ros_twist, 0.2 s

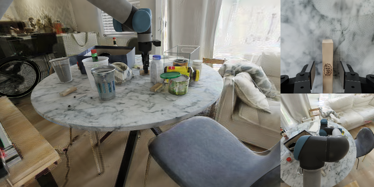R 723 -177 29, 0 0 -100, -71 -70 0, 34. Camera 105 -648 273, 68 57 -46, 62 -78 -5

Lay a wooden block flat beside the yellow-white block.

twist: {linear: {x: -0.001, y: 0.000, z: -0.003}, angular: {x: 0.00, y: 0.00, z: 0.00}}
gripper: {position: 0.000}
